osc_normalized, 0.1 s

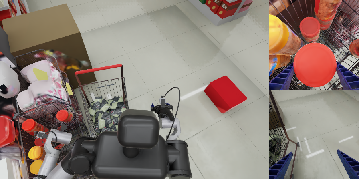R 442 -210 237, 80 14 -58, 18 -98 0, 103. L 122 565 223, 10 56 -82, 98 -18 -1, 88. Camera -95 -5 1421, 49 0 -87, 4 -100 2

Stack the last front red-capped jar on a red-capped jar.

[0.000, 0.000, 0.000, 0.000, 0.000, 0.000, -1.00, 0.030, 0.122, 0.048, -0.003, 0.007, -0.023, 0.09]
